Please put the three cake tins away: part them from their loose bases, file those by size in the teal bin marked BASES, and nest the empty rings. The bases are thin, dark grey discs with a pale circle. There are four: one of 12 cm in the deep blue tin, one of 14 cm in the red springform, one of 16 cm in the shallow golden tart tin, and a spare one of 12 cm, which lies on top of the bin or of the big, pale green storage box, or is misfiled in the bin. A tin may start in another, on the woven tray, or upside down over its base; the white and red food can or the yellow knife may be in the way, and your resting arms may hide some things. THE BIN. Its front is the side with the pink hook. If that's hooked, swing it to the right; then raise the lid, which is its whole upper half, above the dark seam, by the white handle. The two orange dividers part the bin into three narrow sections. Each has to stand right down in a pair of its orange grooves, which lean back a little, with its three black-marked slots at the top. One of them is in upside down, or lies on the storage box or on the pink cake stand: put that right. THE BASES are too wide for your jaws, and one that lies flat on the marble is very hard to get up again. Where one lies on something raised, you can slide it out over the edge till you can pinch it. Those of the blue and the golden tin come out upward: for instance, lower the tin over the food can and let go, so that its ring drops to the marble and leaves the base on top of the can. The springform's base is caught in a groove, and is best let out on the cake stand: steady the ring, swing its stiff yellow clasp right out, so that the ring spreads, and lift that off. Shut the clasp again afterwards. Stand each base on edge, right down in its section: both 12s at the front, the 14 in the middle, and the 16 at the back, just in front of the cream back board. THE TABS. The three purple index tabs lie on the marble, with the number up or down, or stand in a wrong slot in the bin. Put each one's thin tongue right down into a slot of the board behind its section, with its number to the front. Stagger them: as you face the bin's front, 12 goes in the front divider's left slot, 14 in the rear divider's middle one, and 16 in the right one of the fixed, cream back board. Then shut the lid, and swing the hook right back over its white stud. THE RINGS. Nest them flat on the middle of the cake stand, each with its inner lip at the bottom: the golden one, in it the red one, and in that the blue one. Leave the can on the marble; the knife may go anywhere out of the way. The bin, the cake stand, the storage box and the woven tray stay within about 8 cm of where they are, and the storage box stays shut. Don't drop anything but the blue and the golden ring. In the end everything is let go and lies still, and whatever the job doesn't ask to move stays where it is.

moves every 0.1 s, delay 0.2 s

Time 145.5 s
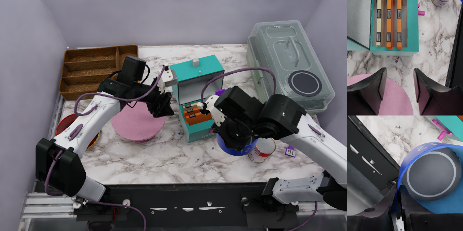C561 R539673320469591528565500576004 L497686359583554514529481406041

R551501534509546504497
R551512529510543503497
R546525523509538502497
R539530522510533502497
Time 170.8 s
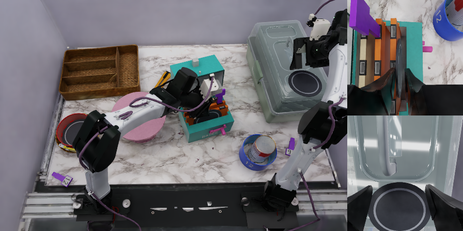C561 R619680399495582558600499509081 L532704364581556517530486406013

R499510501
R499507500
R500503501
R499499500503499499500
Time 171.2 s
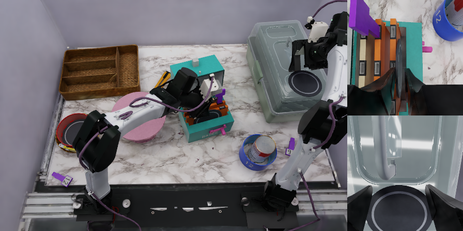C561 R619684400494583556600500509081 L532704364581556517529486405013

R499500499
R499500498
R499500498
R499500493
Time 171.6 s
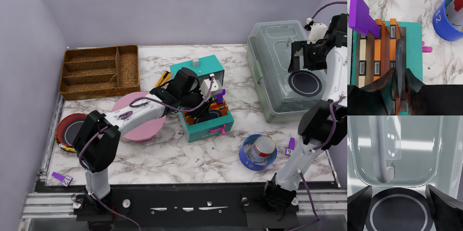C561 R619685400495582557600500509081 L532704364581556517529486405013

R500500489
R501500483
R502500479
R502500477
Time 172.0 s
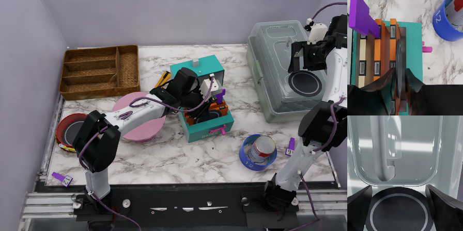C561 R619685399495581558600499509081 L532704364581556517529486406013

R502500477
R501500478
R501500479
R501500485
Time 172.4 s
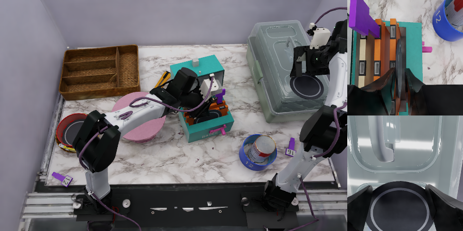C561 R619685393495582558600500509081 L532704364581556517530485406013

R500499491
R499499495
R499500496
R497493496499499501500
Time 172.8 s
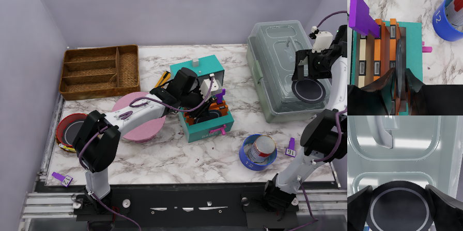C561 R620685390495582558600500509081 L532704364581556517530485406013

R496487495498499501500
R497480499
R499476506501499500500
R499489505
R497504501496499502500
R496511498494499503500
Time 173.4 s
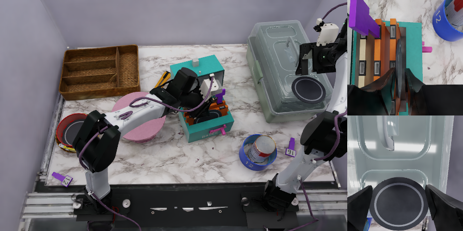C561 R620676391497579561600497509081 L532704364581556517530485406013

R497510499495499502500
R498507500497499502500
R497505500
R498504501
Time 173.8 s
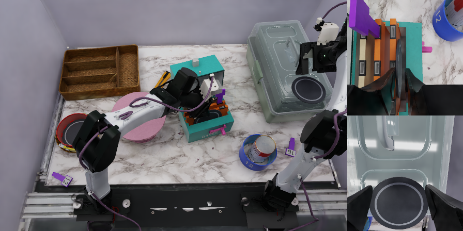C561 R620676391496580559600498509081 L532704364581556517530485406013

R498503501
R499501501
hold
hold
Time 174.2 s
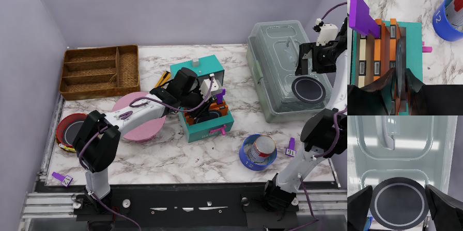C561 R620678391495582558600500509081 L532704364581556517530485406013

hold
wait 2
R504490495505495494494
R507480490510490490494
R510470477517484481487
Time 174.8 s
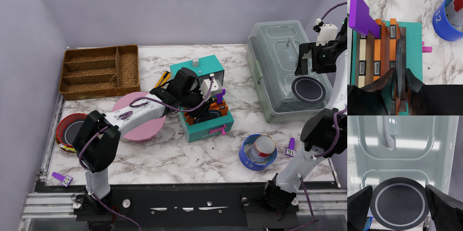C561 R620678391494582558600500510081 L532704364581556517530485406013

R512459467524480474491
R513456459529477467485
R513456459532476462491
R510469462530476459487
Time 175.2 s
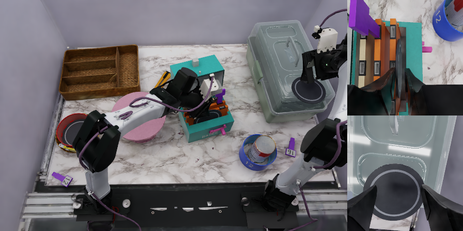C561 R621675382496577564596486523066 L532704364581556517530485406013

R509481465527478457492
R507490468524481457488
R505494470522483457492
R501497476520485459492
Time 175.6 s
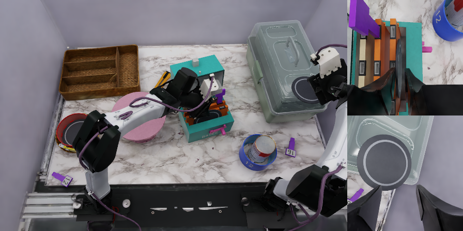C561 R622668365504559581579448533051 L532704364581556517530485406013

R498501482519486461500
R493508491517486463500
R491514496516486464500
R489517503514486468500
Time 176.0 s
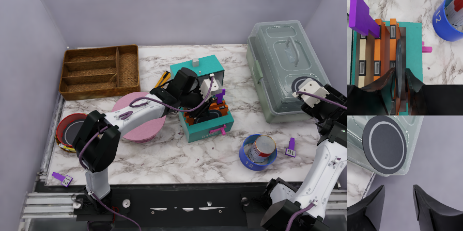C561 R620672355510542590550420532042 L532704364581556517530485406013

R488517508514486471500
R488518510511488478500
R488520510508490484500
R492512508505493490500
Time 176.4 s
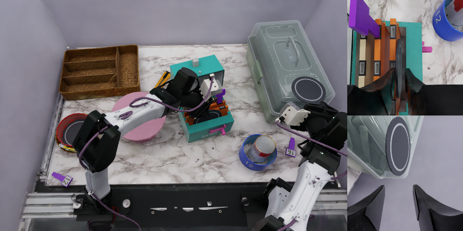C561 R617680353507530595522407528042 L532704364581556517530485406013

R496502506505497493500
R499495504505499496500
R500497503504499497500
hold
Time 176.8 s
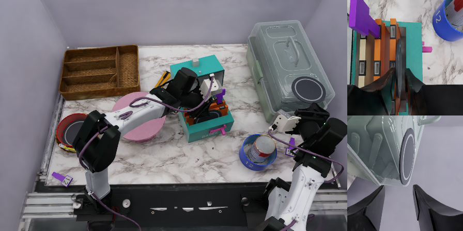C561 R614685355503528596512404527042 L532704364581556517530485406013

R500502501
R501503500
R501502500
hold
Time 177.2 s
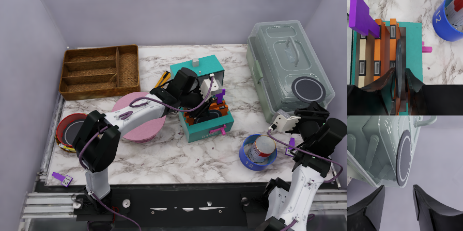C561 R614684356503525597510404525042 L532704364581556517530485406013

hold
hold
hold
hold
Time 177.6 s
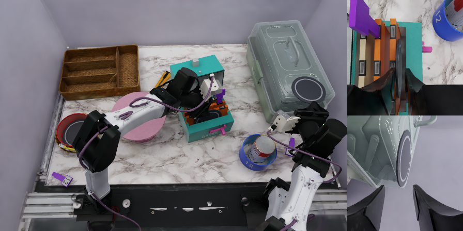C561 R614684356503524597509403524042 L532704364581556517530485406013

hold
R501500504500501500500
R503499509501501500500
R505499513
R507501516
R507501516501503500500
R507498515502503500500
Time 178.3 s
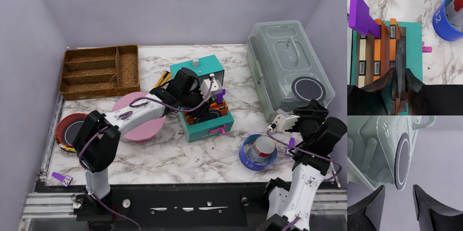C561 R614684358501524597508403523042 L532704364581556517530485406013

R507496515502503500500
R508497515502504500500
R507499514501503501500
R505501514501503501500
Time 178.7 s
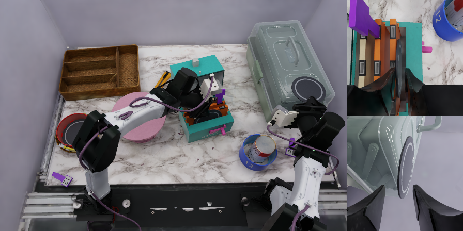C561 R615687363501525597508404525042 L532704364581556517530485406013

R505499509501503501500
R504495506502503501500
R504493503502503501500
R504493502502503501500
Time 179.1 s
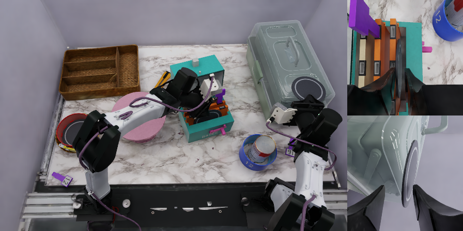C561 R616689366501527596509404526042 L532704364581556517530485406013

R504495502501503501500
R503495501501503501500
R503496501
R502495501
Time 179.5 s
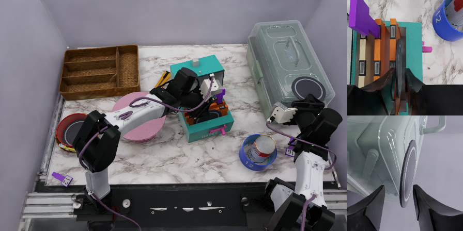C561 R616689366501526597509404525042 L532704364581556517530485406013

R502495501
R501495501
R500495502
R500496502
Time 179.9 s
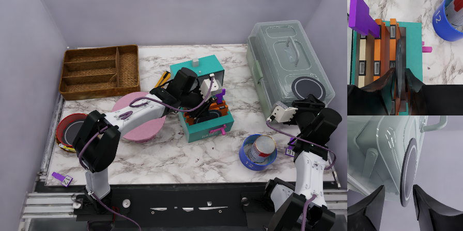C561 R617689366503526597511404525042 L532704364581556517530485406013

R499497501
hold
hold
hold
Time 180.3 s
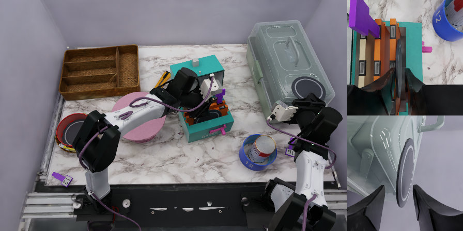C561 R617688367503525597510404525042 L532704364581556517530485406013

R500500500500500500460
R500500500500500500460
R500489500500500500470
R499493497494500504500
R499496497493500505500
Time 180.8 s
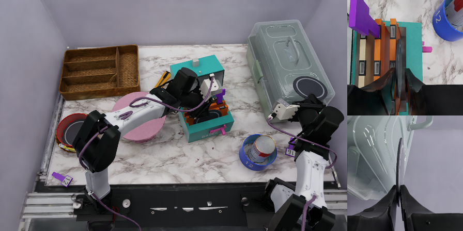C561 R617683367504520598507402519004 L532704364581556517530485406013

R499492497494500504500
R499500497495500503500
R499507496495500503498
R499509497496500502498
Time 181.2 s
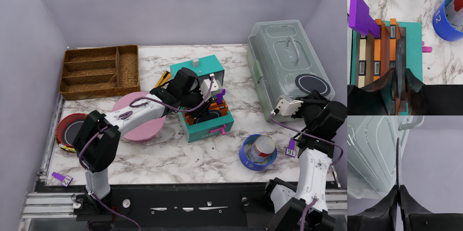C561 R617678367504522598508403521003 L532704364581556517530485406013

R499508497497500502498
R499505498
R500505498
R500504498
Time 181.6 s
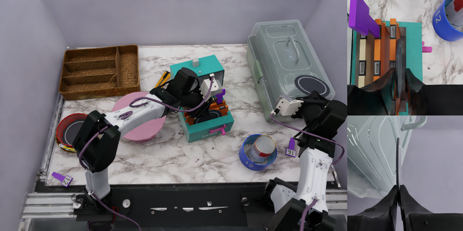C561 R617678367504524597509403524003 L532704364581556517530485406013

R500502498
hold
hold
hold
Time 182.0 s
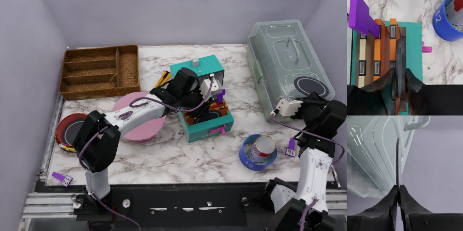C561 R617680367503526597510404525003 L532704364581556517530485406013

hold
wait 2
R499488500 L496488500
R499475500 L491477500500501500500
R496466500501498501498 L487468500
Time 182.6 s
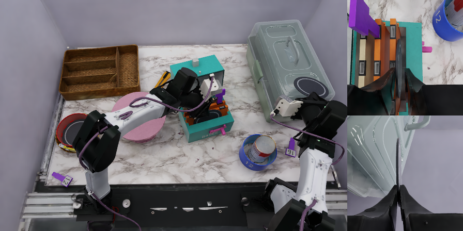C561 R617680366503526597510404525003 L532704364581556517530485406013

R494464500502498503498 L485456501
R483480499501495507498 L485453501505505498500
R474495499500492511498 L485457500507508498500
R456503499501486517498 L480464494510515499507
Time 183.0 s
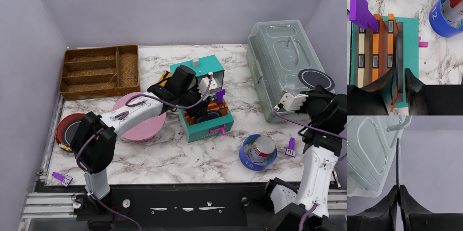C561 R616668367502522597510403522003 L529700363580558515530483406013

R440502500502480521498 L474469489513521499506
R428503498502476525498 L468464485519527497511
R424507496500474529498 L465457483524532493506
R426506495498473530498 L471451481527535490509
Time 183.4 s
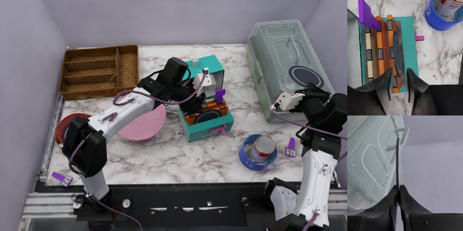C561 R604665366487518598520404520003 L523692362581557510519490402019

R429500495497472531498 L478451479527536488505
R430494493496471529498 L489452478527537486509
R430492490495470528498 L497451478527537483506
R430497487493469524498 L501452484525533482507
